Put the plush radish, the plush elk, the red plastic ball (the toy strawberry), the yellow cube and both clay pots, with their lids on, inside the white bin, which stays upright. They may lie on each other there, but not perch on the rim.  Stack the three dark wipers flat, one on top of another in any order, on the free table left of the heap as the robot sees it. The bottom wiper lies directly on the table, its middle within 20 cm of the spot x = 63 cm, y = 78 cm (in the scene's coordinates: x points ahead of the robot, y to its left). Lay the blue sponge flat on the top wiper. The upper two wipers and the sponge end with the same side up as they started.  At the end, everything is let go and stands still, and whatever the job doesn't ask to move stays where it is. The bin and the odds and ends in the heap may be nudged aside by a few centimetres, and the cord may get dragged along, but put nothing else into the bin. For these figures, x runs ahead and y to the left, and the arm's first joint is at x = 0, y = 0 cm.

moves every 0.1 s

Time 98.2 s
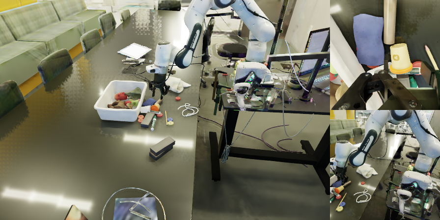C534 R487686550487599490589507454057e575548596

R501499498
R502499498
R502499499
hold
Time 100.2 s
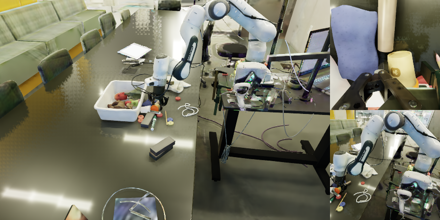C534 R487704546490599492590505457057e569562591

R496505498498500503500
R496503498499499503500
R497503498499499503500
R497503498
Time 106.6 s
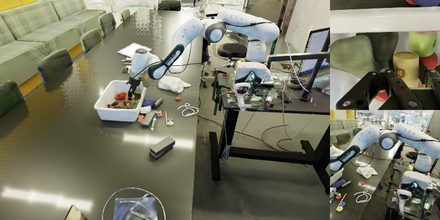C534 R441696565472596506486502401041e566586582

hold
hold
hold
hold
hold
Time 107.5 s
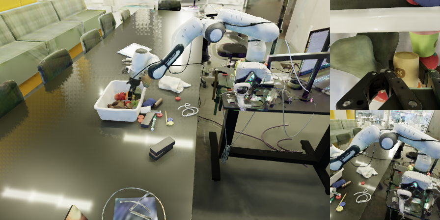C534 R441696565472596506487502401041e566586582

hold
hold
R500499500500500500514
R500499500500500500509
R500499500500500500509
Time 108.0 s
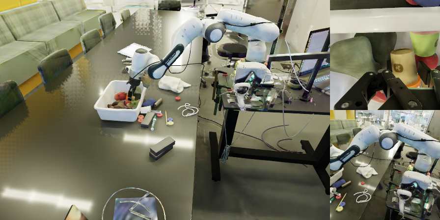C534 R441696565472596506487502401049e566586582

hold
hold
hold
hold
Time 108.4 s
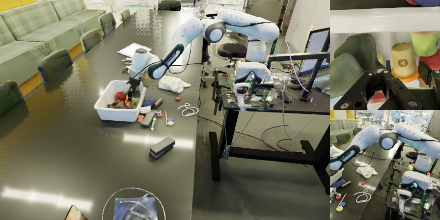C534 R441696565472596506487502401050e566586582

hold
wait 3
R501491500
R502482500
R505466499
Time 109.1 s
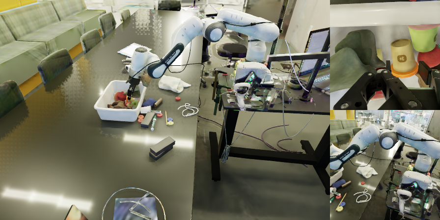C534 R440693565471596505487502401050e566584582

R509454499
R523442495
R537436491
R562450482501498498500
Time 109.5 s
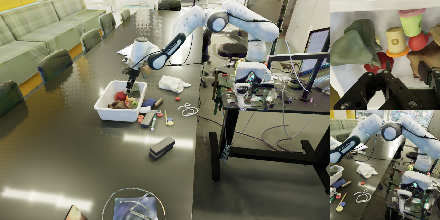C534 R442677562470595504487500401050e568570582

R582466474501497499500
R594489471500496500500
R601507474501497499500
R584531487
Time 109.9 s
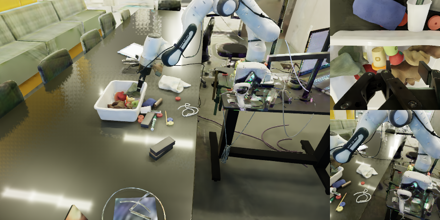C534 R462673551470595500494498400050e576551578

R560543498
R530542507502502501500
R508538510502502502500
R488526510502502502500
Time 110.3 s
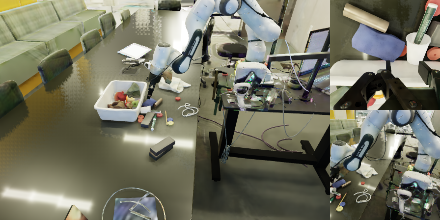C534 R474684550472596501494499400050e577550576

R477517508502502502500
R468509506502502503500
R465506506502502502500
R467506507
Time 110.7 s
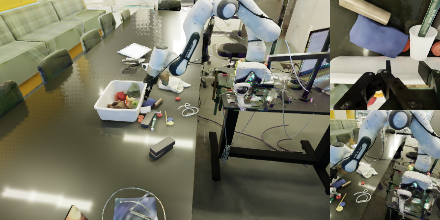C534 R468686551470595501493499400050e575554576

R469506507
R476506505
R481505504
R487505503
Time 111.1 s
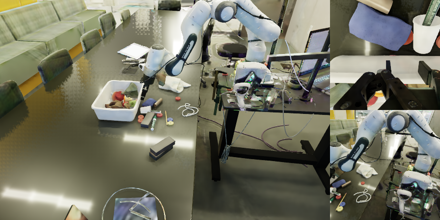C534 R463686552470595502493500400050e573558576

R490504502
R491504502
R492504502
R493503502
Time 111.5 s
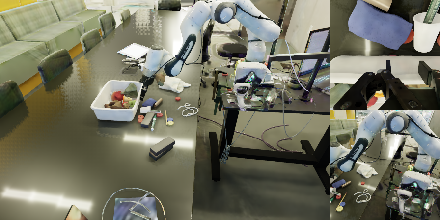C534 R462687552470595502492500400050e573559576

R495503502
R497502502
hold
hold
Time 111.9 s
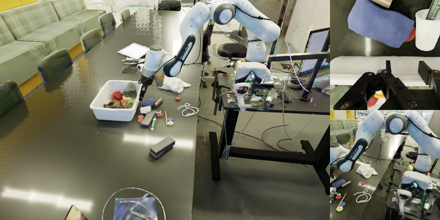C534 R461688552470595503492500400050e572560576

hold
R501499500
R501499500
R501499500
R501499500
R501499500
R501499500
R501499500
R510495499
R518492498
R528489491499497501512
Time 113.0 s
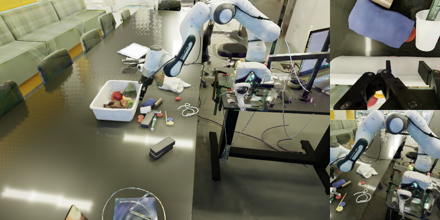C534 R462687552470595503493501400051e572560577

R537486484499493502512
R535487474499482504509
R531489468500473505500
R524492462500466506500
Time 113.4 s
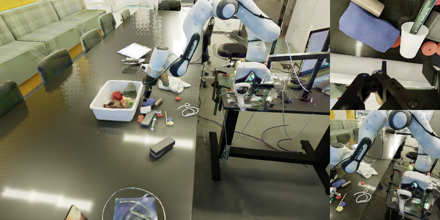C534 R468685543466594497511501401062e574555577

R518495461500463507500
R513497461499461508500
R510498460499460508500
R508501459499460508500
